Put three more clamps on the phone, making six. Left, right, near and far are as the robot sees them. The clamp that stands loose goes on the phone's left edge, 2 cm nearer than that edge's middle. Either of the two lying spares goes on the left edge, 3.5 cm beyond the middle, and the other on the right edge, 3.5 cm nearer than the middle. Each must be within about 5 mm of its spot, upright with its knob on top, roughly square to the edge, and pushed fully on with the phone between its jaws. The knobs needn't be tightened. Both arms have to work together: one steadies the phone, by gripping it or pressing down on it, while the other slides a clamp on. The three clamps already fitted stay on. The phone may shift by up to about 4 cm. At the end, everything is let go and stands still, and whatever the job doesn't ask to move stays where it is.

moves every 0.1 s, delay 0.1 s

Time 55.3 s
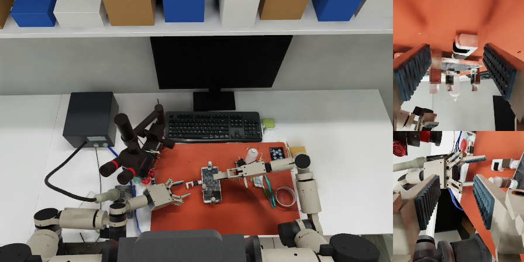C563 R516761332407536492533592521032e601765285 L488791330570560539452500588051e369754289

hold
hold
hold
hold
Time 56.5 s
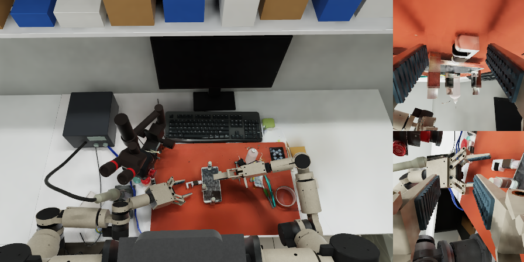C563 R516761332407535492533592521032e601765285 L490793331570560538452500588056e371754290

L503502502
L504503502
L503503502
L502502501
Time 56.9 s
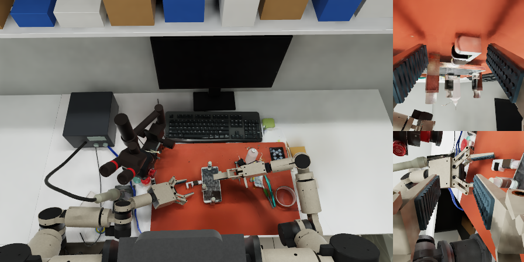C563 R516761332407535492533592521032e601765285 L492794332570560538452500588056e372754290

hold
hold
L500500500500500500491
L500500500500500500491
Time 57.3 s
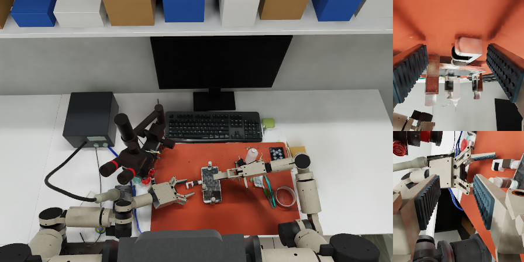C563 R516761332407535492533592521032e601765285 L492795332570560538452500588055e373754290

L500500501500500500481
L500500501500500500481
L500500500500500500481
L500500500500500500481
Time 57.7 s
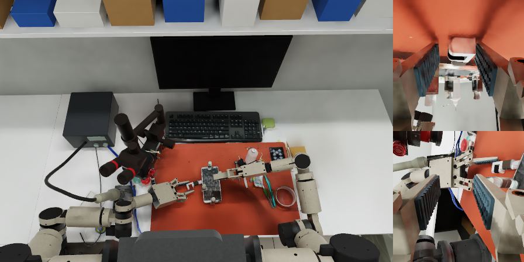C563 R516761332407535492533592521032e601765285 L492795332570560538452500588032e373754290

L500500500500500500481
L500500500500500500484
L500500500500500500491
L500500500500500500491
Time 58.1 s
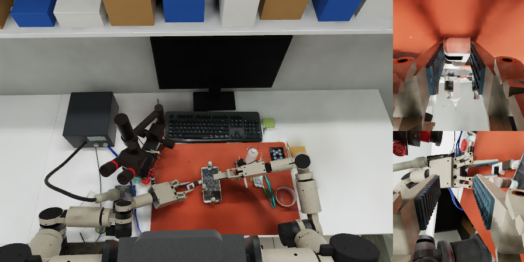C563 R516761332407535492533592521032e601765285 L492795332570560538452500588024e373754290

L500499499500500500491
L499498499
L497495499
L495492498500499499490
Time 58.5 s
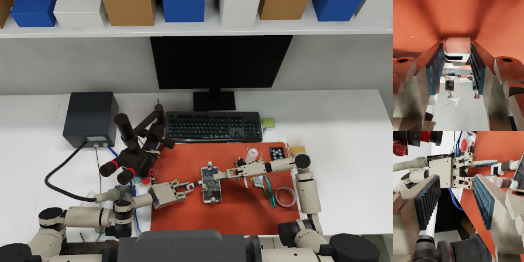C563 R516761332407535492533592521032e601765285 L492794332570560538452500588024e372754290

L495490498501499498490
L496489498501499498490
L497491498
L498494499501499499490
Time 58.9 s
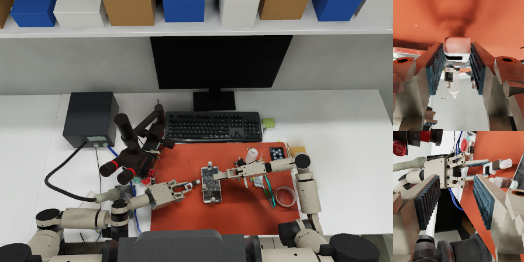C563 R516761332407535492533592521032e601765285 L490790331571558540451500587024e370754289

L499497500
hold
hold
hold
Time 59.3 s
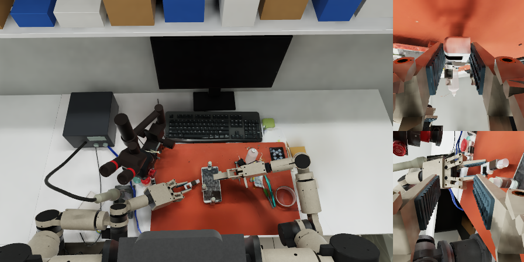C563 R516761332407535492533592521032e601765285 L490789331571557541451500587024e370755288

L500497500500500499490
L500495499501499498490
L500490499503499496490
L500487498503499494490
L499490498502499495490
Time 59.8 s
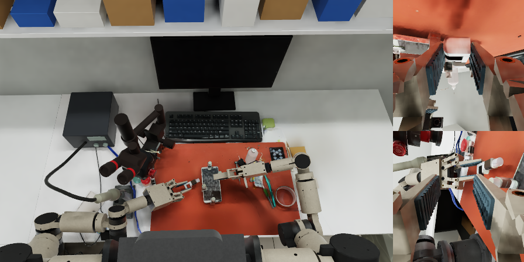C563 R516761332407535492533592521032e601765285 L490785331573552543450499586024e369757285

L500490498503499495490
L502487497503499494490
L503487496503499493490
L502490498503499495490
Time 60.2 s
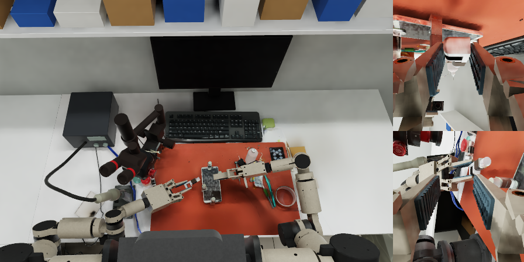C563 R516761332407535492533592521032e601765285 L490780330577544547448500586024e367760280

L504493497502499496490
L507490495503500495490
L508490494503500494490
L506492496502500495490
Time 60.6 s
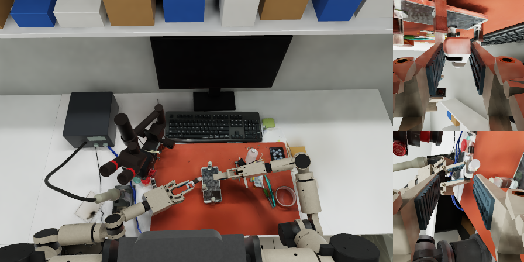C563 R516761332407535492533592521032e601765285 L493775328580535549448499585024e368763274

L507493496502500496490
L509492495503500495490
L508493495502500495490
L506496496501500497490
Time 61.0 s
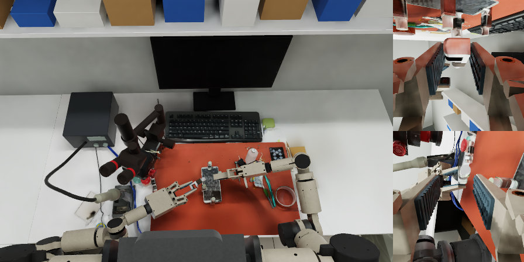C563 R516761332407535492533592521032e601765285 L496772326582527550448500585024e371766268

L505496497501500498490
L502497499
L500500500
Le502502495
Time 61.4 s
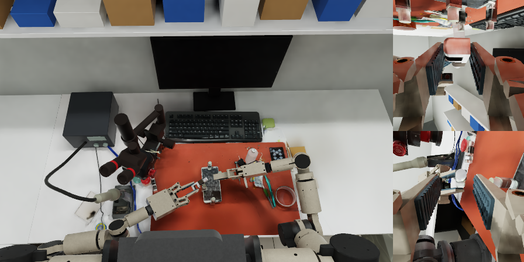C563 R516761332407535492533592521032e601765285 L498770326583525551448500585024e372767265

hold
hold
hold
hold
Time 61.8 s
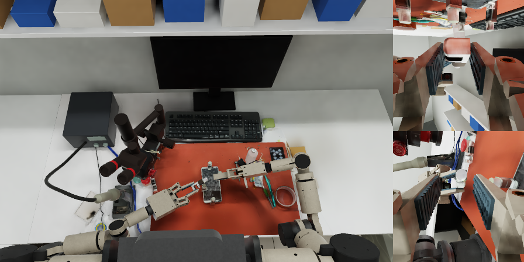C563 R516761332407535492533592521032e601765285 L497771326583525551448500585024e372768264

hold
R498502500
R495503500
R491505499500501500500
R489507498
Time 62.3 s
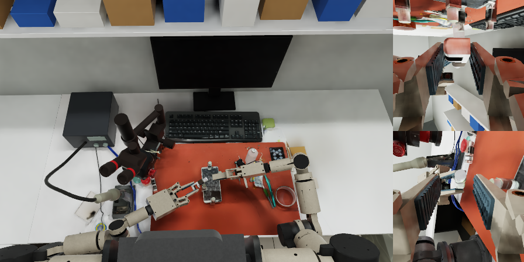C563 R515762332407535492533592521032e600765285 L497771326583524551448500585024e372768264

R489507497500501500500
R489506498
R488506498501501500500
R487507499
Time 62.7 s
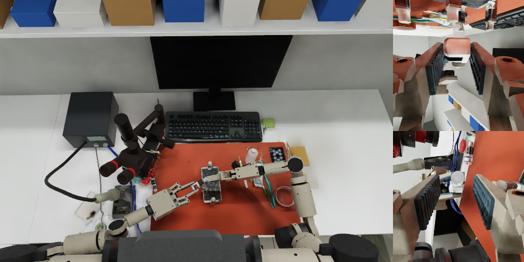C563 R510765331407535494534592521032e598766282 L497771326583524551448500585024e372768264

R490505499
R490504499
R489505499
R490504499
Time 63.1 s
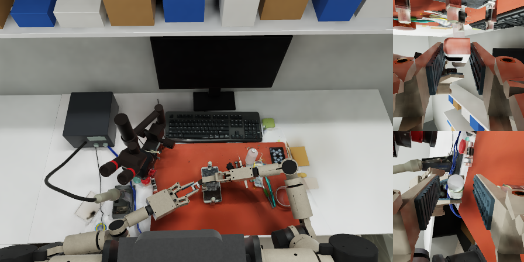C563 R505767331407535495534592521032e595767281 L497771326583524551448500585024e372768264

R493503499
R494503499
R493503500
R494502500
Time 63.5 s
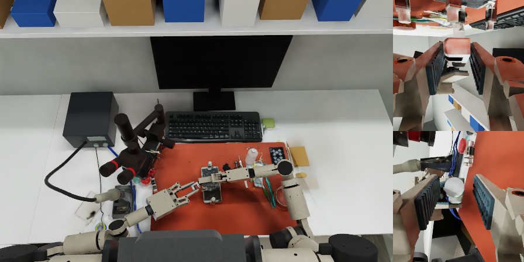C563 R502769331407535495534592521032e593767280 L497771326583524551448500585024e372768264

R496501499
R497501499
hold
hold
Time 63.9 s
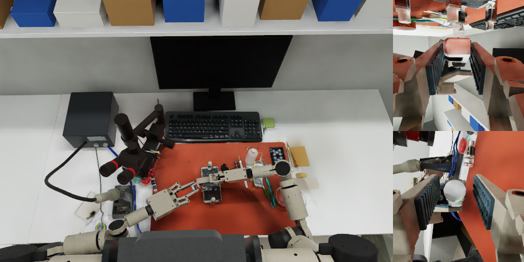C563 R500769330407535495534592521032e592767280 L497771326583524551448500585024e372768264

R500500500500501499491
R500500500500501499491
R500500500500500500481
R500500500500500500483
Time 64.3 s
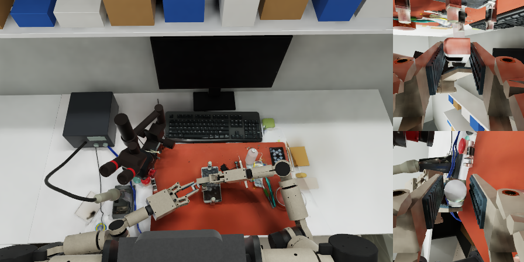C563 R500769330407536495534592521021e592767280 L497771326583524551448500585024e372768264

R500500500500500500486
R500500500500500500488
R500500500500500500493
R500500500500500500493
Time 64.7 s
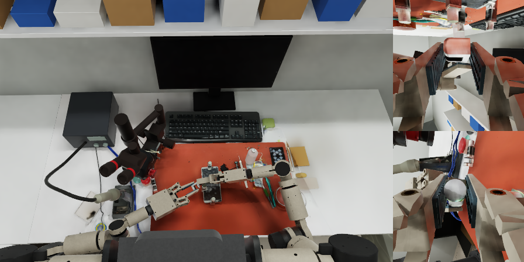C563 R500769330407536495534592521016e592767280 L497771326583525551448500585024e372768264

R500500500500500500493 L500500500500500500516
L500500500500500500516
L500500500500500500512
hold
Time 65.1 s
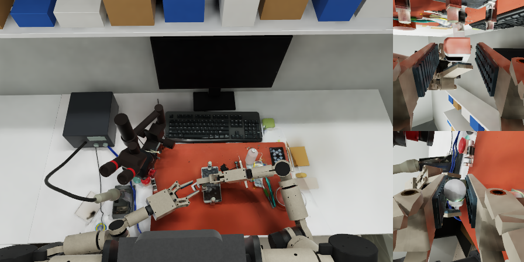C563 R500769330407536495534592521016e592767280 L497771326583525551448500585037e372768264

hold
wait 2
R501499501 L500499499
R502497502 L499499499
R503497502 L498500499
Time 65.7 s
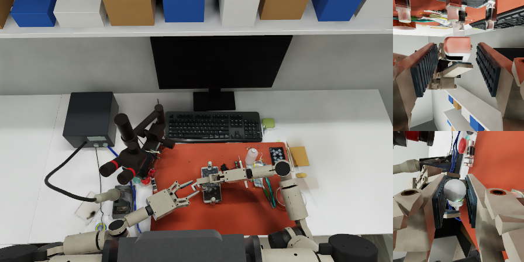C563 R500769331407536495534592521016e592767280 L497770326583524551448500585038e372768264

R503497501 L497499498
R503496501 L497499498
R503497502 L498500499
R502497502 L499500499
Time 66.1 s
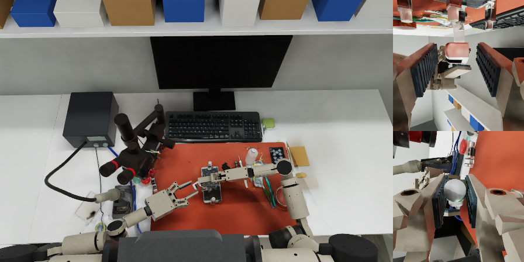C563 R502767331407536495534592521016e593767281 L496770325583524551448500585038e371768264

R501498501
R501498500 L499499499
R502498501 L498499499
R502498501
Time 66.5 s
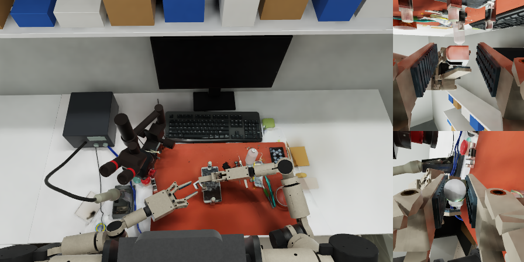C563 R502767331407536495534592521016e593767282 L496770325583524551448500585038e371768263

R501498501 L499500499
R501498501 L498500499
R502498501
R502499501 L499499499
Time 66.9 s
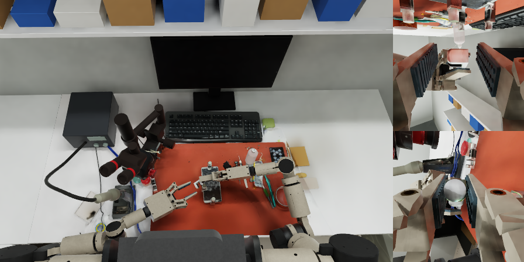C563 R503766332407536495534592521016e593766282 L495770324583525551448500585038e370768263

R501498501
R501498501 L499500499
R501499501 L499500499
R502498500 L499499500
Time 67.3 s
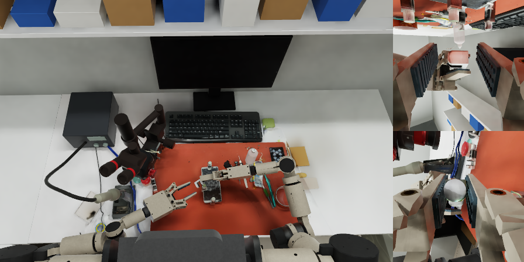C563 R503765332407536495534592521016e594766283 L495770324583525551448500585038e370767263

R502498500 L498499500
R501499501
hold
hold
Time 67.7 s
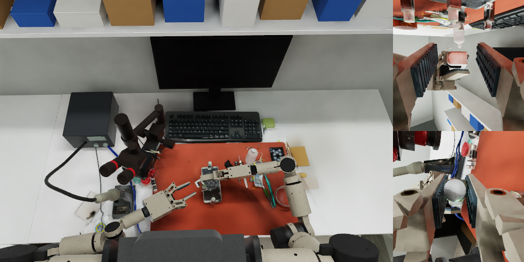C563 R504765332407536495534592521016e594766283 L495770324583524551448500585038e370767263

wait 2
R500500501502499499490 L501501500498499499500
R500500502503497498490 L502501500496499498500
R499500503507494497490 L505501500491498497491
R498500505511492496490 L507502500487498496491
R498501507512490494490 L509502500485497495481
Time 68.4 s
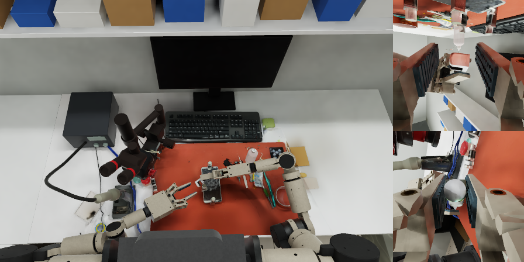C563 R504765333408539492535589530016e594764287 L496770324582527550446510584033e372768263

R499501507513489493490 L509503502483496495486
R499500507514489493490 L509502501482497494483
R498501508515488494490 L509502501482497494490
R498501508514488494490 L510503501482496494492
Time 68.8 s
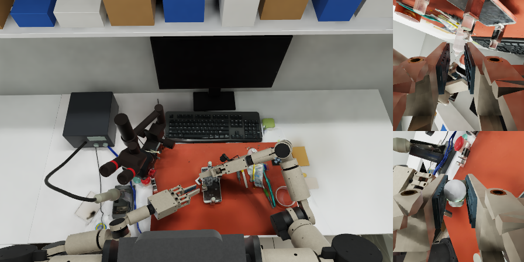C563 R503765336414549486536577553016e593757297 L500772324583532546444535575011e376768265

R498500507514489493490 L510502501482496495500
R498500507514489493490 L509502501482496495495
R498501508514488494490 L510502501482495495500
R497503507514488494490 L510503501482494496500
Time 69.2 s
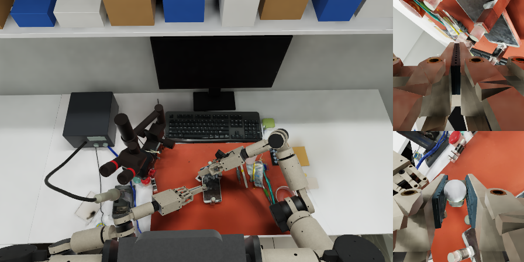C563 R502766339422560484531560574016e591750305 L504773325583537542444558559000e382768267

R497505506514489493490 L510502501482495495500
R495508504514489493490 L510502501482495495500
R493510503514488493490 L509502501482494496500
R496506501508493496490e495495503 L506501500490497498500e507498504
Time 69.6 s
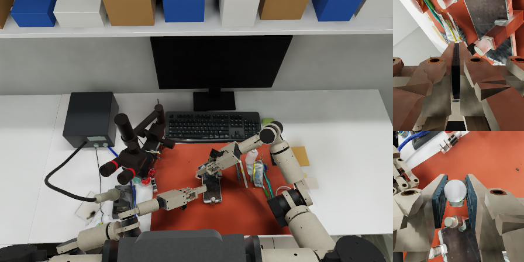C563 R500769341431570485521540589016e588745310 L507775325582542538445575536000e389768268

R496506501508494497490 L506501500491497498500
R494510502512491495490 L507503501485494497500
R496507501508493496490 L506501501490496497500
R496507501508493496490 L506501500490496498500
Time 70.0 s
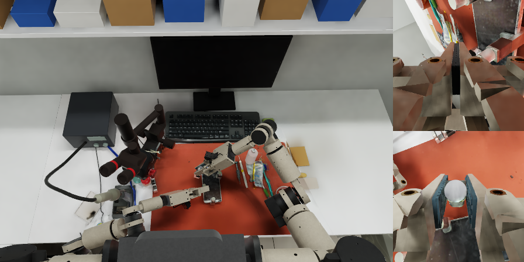C563 R498772342437576488512526596016e585742311 L510775326582544536447583519000e394767268

R494510502512490494490 L508503500484494498500
R495506502508493496490 L506501500490496498500
R496507502507494496490 L505501501491496498500
R496512502510492494490 L507503501486494497500
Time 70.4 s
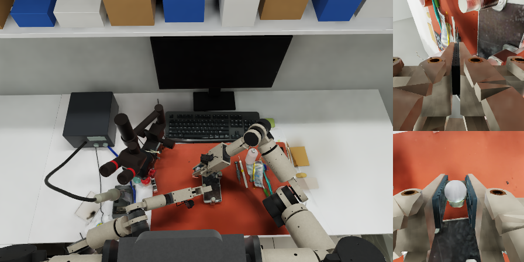C563 R496775342442581491503513599016e583741311 L512776326581548534448586503000e398766268

R497509501508494496490 L507501500489496498500e506496506
R499509500505496496490 L505503500492497500500e503496509
R500513500504496493490 L504506501493496501500
R500513501504496493490 L505507500493496501500
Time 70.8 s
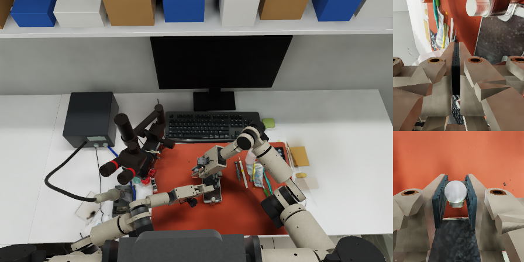C563 R495780343449586495496503600016e580740311 L515778326580551532450586487000e402765270

R500508501502498496490 L504504500495498500500
R500507501501499497490 L503506501497499502500e500496510
R501508501501499497490 L502510501497498504500e500495513
R501507500501500497490 L502510501498498504500
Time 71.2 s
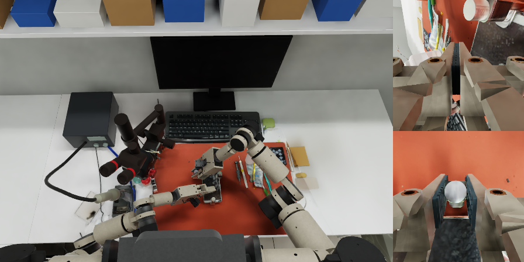C563 R495784343454589496493501600016e578738312 L516781326578555531449583480000e404764272

R501507500501500497490 L503509501498498503500
R501506500 L502507500498499502500
R501504500 L502506500499499502500e499496510
R501502500 L502506500499499502500e498495512
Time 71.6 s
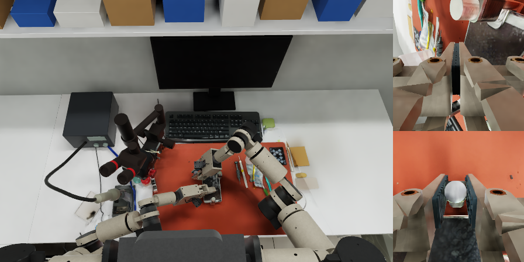C563 R495787343457590497494500600016e577738311 L517784327574559531446581477000e405762274

R500502501 L500506501499499503500
R500502501 L501506501
R501502500 L502505500499499501500
L501504500499499502500
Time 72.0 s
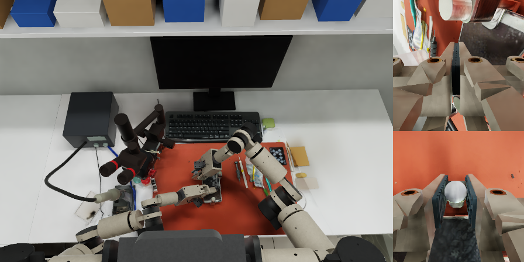C563 R495787343457590497494500600016e577739311 L517787327572562531443578475000e405761277

R500501500 L501503500e498495511
R500501501 L501503500500500501500e496495512
L500503501
R501501500 L501502500
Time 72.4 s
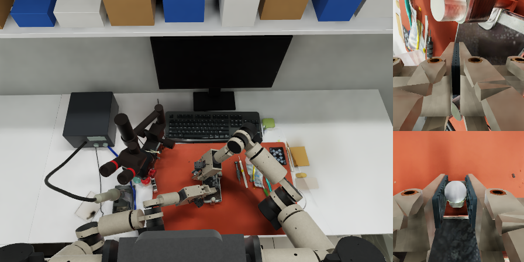C563 R495788343457590497494500600016e577739311 L518789327571564531441577475000e405759280

L500503500499499501500
L500503500
R500501501 L501502499e497496509
L501502499e496495510
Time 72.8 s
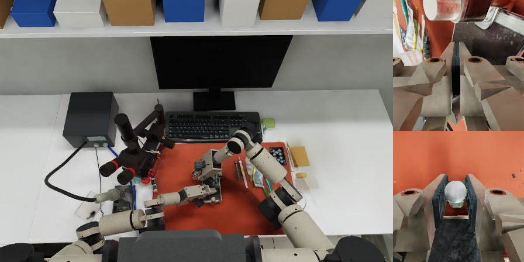C563 R495788343457590497493500600016e577739311 L518790327570565531441576474000e405759280

L500502501
R500501500 L501502500499500501500
L501503500
L501502500
